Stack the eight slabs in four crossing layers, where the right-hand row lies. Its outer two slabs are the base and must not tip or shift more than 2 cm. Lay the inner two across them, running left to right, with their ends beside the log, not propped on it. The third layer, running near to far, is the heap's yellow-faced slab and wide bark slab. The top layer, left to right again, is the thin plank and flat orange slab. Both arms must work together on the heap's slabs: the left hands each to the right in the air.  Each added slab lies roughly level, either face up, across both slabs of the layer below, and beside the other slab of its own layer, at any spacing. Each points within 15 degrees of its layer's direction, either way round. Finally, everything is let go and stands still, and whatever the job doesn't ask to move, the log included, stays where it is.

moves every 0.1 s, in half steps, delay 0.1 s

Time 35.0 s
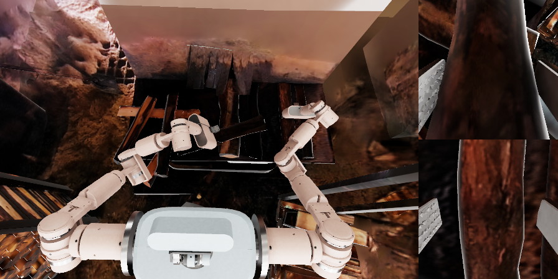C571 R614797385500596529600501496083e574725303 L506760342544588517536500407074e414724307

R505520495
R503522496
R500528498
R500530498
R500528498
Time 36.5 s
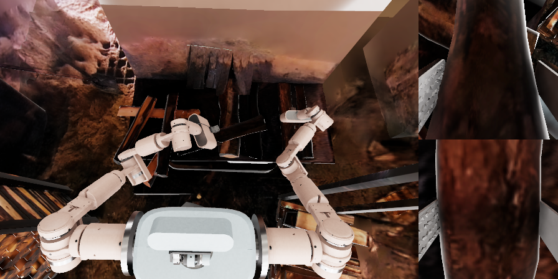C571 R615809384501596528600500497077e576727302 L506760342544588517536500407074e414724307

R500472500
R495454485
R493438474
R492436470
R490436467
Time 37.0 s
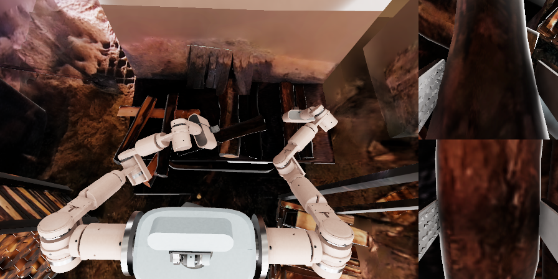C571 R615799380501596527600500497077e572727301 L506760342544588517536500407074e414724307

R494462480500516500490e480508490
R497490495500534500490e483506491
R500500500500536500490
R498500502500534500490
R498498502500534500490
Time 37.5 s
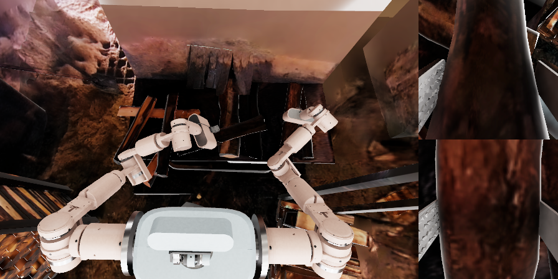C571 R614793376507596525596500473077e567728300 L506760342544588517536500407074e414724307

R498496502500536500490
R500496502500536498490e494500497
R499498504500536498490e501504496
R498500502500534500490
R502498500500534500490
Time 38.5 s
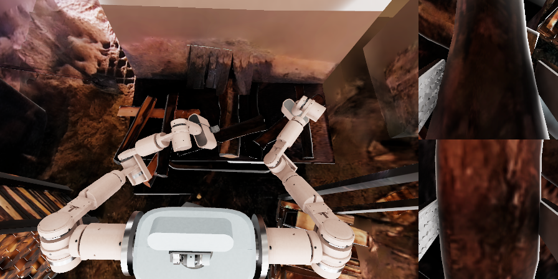C571 R613793376521597514556500417077e562722302 L506760342544588517536500407074e414724307

R504498503500534500490
R499496504500534500490
R502496502500536500490
R502496502500536500490
R502496500500536500490e527478518
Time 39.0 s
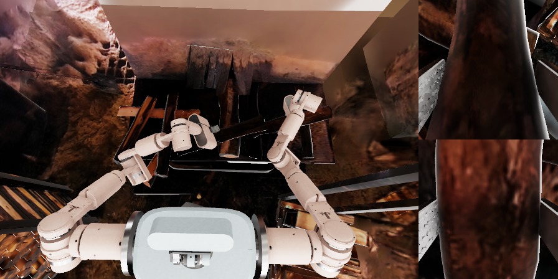C571 R612794375525597505523499403077e565716306 L506760342544588517536500407074e414724307

R502496502500534500490e531476518
R504496501498534500490
R502496502498518500490
R502496502
R502496502
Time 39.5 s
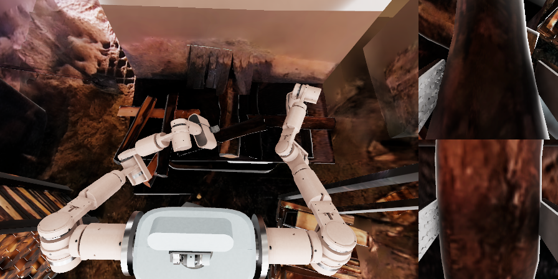C571 R613793375525597497497498400077e571710310 L506760342544588517536500407074e414724307

hold
hold
R502514500e500506498
R502540500502502500490e509512496
R500546500e509514496
R498524498e505508497
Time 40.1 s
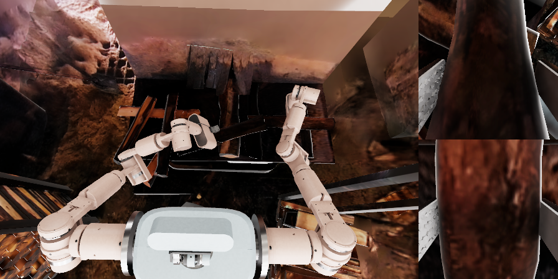C571 R613798375525597498497499400077e572711310 L506760342544588517536500407074e414724307

R500504500
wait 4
R500502500
R500504500
R500504500
R500506500
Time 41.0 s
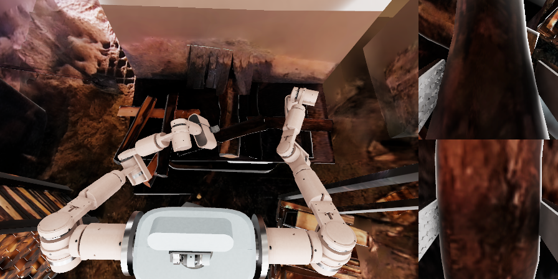C571 R613800375525597498497499400077e573712310 L506760342544588517536500407074e414724307

R500506500
R500506500
R500506500
R500506500
R500504498
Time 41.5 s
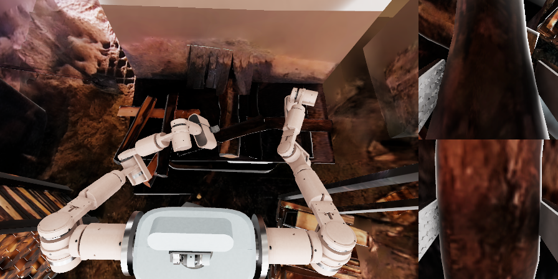C571 R613801375525597498497499400077e574712310 L506760342544588517536500407074e414724307

R500504498
R500506500
R500506500
R500506500
R500500500
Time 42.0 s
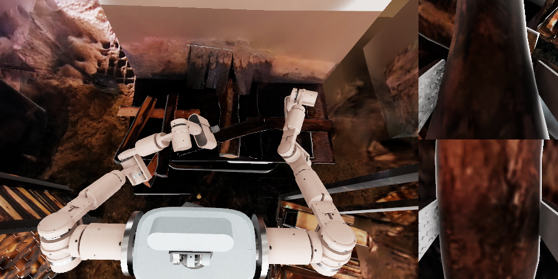C571 R613802376525597498497499400077e574712310 L506760342544588517536500407074e414724307

R500500500
hold
hold
R500500500500500500514
R500502500500500500506
hold
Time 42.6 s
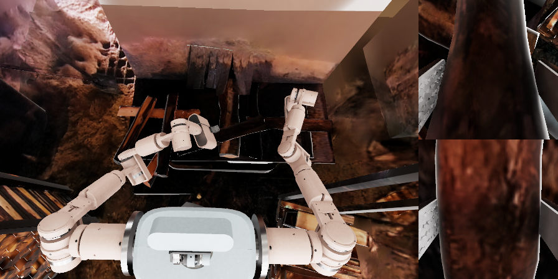C571 R613802376525597499496500400081e574712310 L506760342544588517536500407074e414724307

hold
hold
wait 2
R500458500
R500416498
R474406499
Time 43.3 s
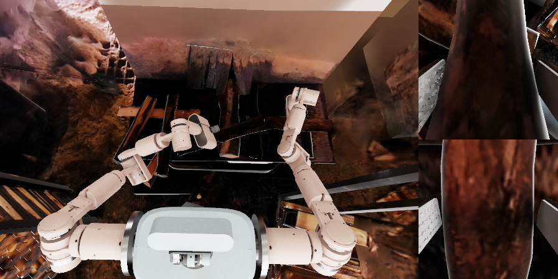C571 R614797375526597498497499400083e572711310 L506760342544588517536500407074e414724307

R446414496
R434416493
R432418495
R434418495e464480497
R434416493e472482497
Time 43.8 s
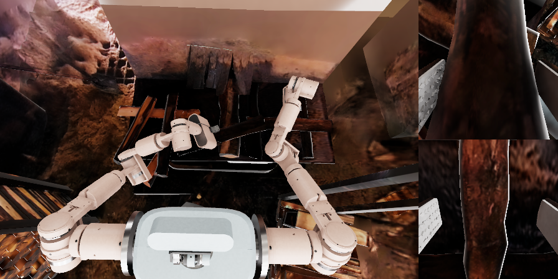C571 R601774374526597498496499400083e559706309 L506760342544588517536500407074e414724307

R438416492
R438416494
R450434496
R464454497e500488502
R482478499e510502502
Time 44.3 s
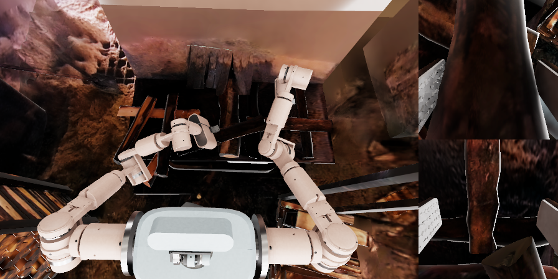C571 R586755372526597499497500400083e552699309 L506760342544588517536500407074e414724307

R498494502
hold
hold
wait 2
R490500500502500502500e500502500
R461498501503496507500e497506495
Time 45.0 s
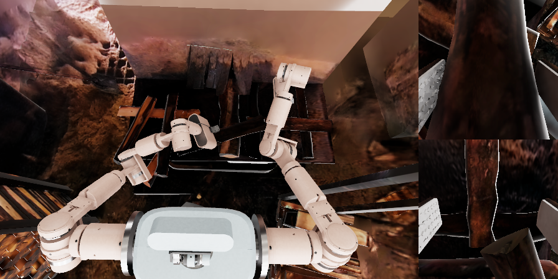C571 R584753372526597499497500400083e553700309 L506760342544588517536500407074e414724307

R422492501504492513500e493510493
R389490495504488519500e490516490
R367488484504482521500e489522486
R351488469502478523500e487524483
R347488450498472522500e487524483
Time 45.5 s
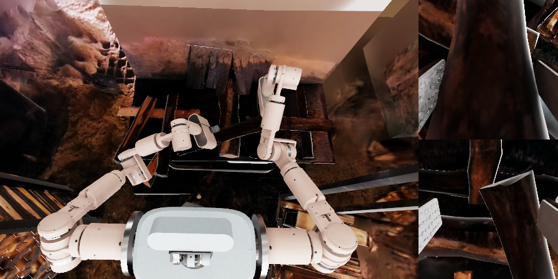C571 R559750370510599504507504400083e551703307 L506760342544588517536500407074e414724307

R354488433494468519500e487524483
R374490423493470515500e489522484
R401494424492472511500e491520486
R429496435492476509500e494516489
R461498458495484505500e497510493
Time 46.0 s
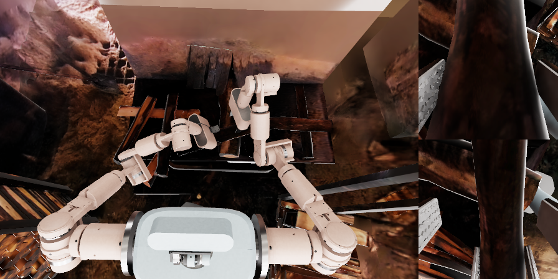C571 R526747352495600499531501405083e548709303 L506760342544588517536500407074e414724307

R485500483498494502500e498504498
R496500497
hold
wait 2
R498536500e502524488
R494598497e504564468
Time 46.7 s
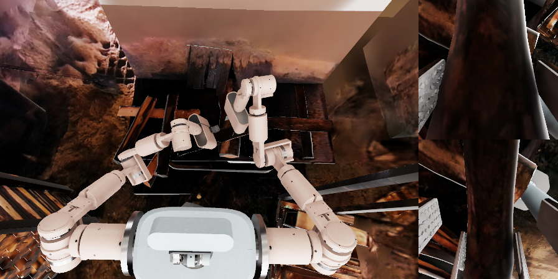C571 R523748348494600497535500406083e548711302 L506760342544588517536500407074e414724307

R494612491e503570462
R496560489e502538478
R499516494
hold
hold
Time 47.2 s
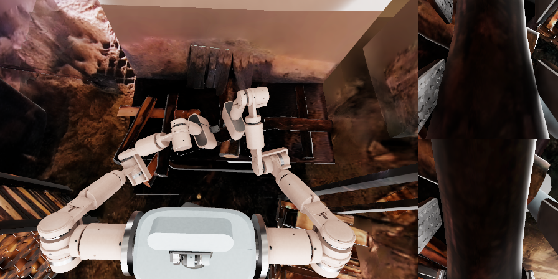C571 R521764347494600496536499407083e548720297 L506760342544588517536500407074e414724307

hold
R500500500500500500460
R500500500500500500460
R500500500500500500460
R500500500500500500460
R500500500500500500460
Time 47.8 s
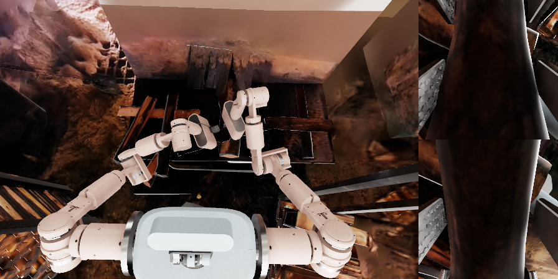C571 R521764347494600497536499407074e548720297 L506760342544588517535500406074e414724307

hold
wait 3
L500500500500500500514
L500500500500500500508
L500500500500500500505
hold
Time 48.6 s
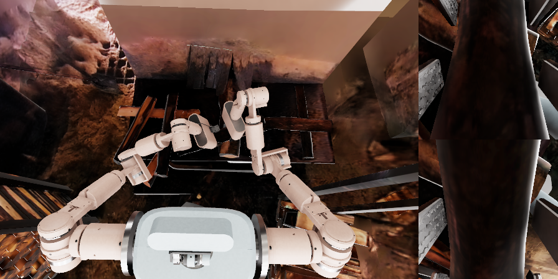C571 R521764347494600497536499407074e548720297 L507760343545588517536500407083e414724307

hold
hold
L483468495
L466436487
L461424488
L461422488
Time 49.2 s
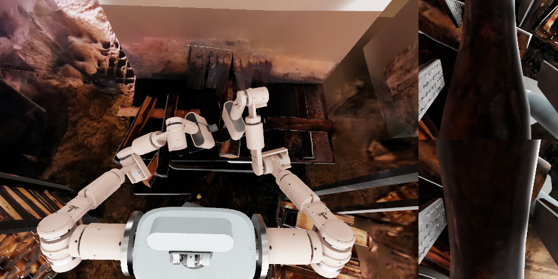C571 R521764347494600497536499407074e548720297 L503751340545588517535500406082e413721309

L469440492e474460530
L479458494e472462527
L486480499
L496496501
hold
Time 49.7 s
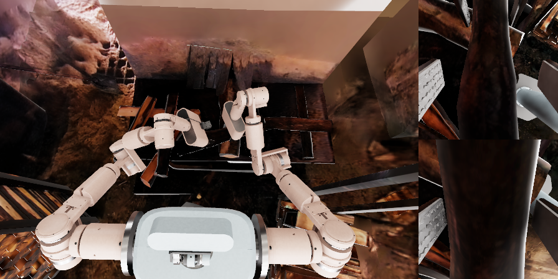C571 R521764347494600497536499407074e549721297 L497739339545587517535500406082e409714314

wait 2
R517506505500502500490e508506500
R567520521502508502490e528520501
R636538535502516502490e555536500
R703554533500526498490e578548499
R758560515501532494490e595554494
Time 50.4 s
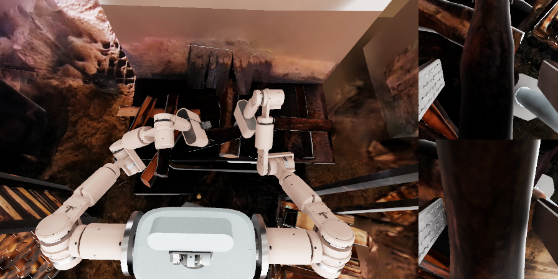C571 R541769352492600498530500404074e557726296 L497739339545588517535500406082e409714314

R790560485500534488490e605556486
R791550451499536484490e606552480
R767532428500534482490e598544476
R710518425498526481490e578532478
R629508446498516487490e548518485
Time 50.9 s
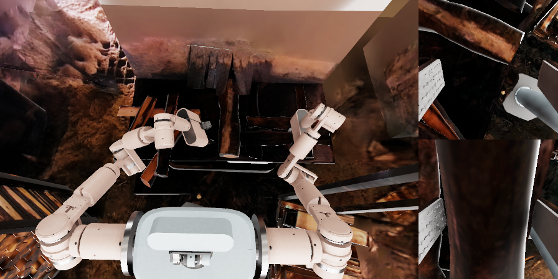C571 R610780344504600500502500400074e580737293 L497739339545588517535500406082e409714314

R549502477499506496490e520506494
R511500494
hold
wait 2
R500524502e494510491
R502580502e485528471
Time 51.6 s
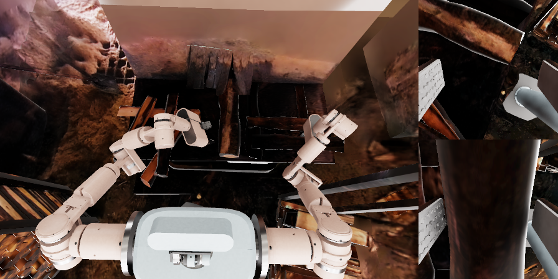C571 R621781339508600499498499400074e585740291 L497739339545588517535500406082e409714314

R500620498e478540455
R496606491e481534462
R494550491e492516480
R498510498
hold
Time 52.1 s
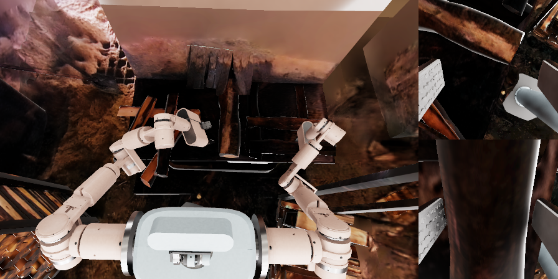C571 R621801339508600499498499400074e582746284 L497739339545588517535500406082e409714314

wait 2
R500502500
R500504500
R500506500
R500506500
R500504500
R500504500
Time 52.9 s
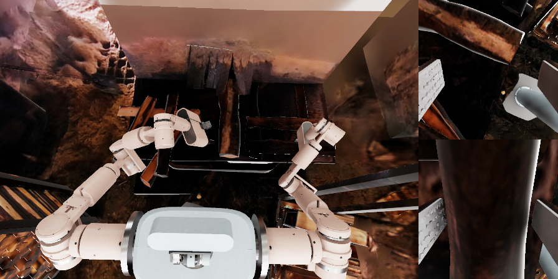C571 R621802338508600498498498400074e582746284 L497739339545588517535500406082e409714314

R500506500
R500506500
R500506500
R500506500
R500506500
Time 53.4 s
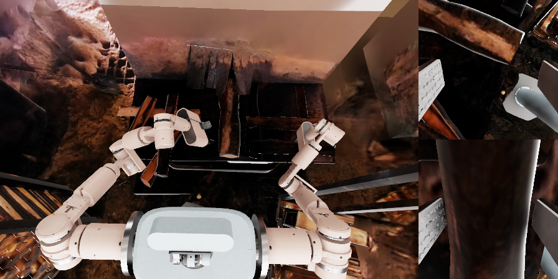C571 R621802339508600499498499400074e582746284 L497739339545588517535500406082e409714314

R500500500
R500500500
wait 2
R500502500500500500514
R500502500500500500509
R500500500500500500505
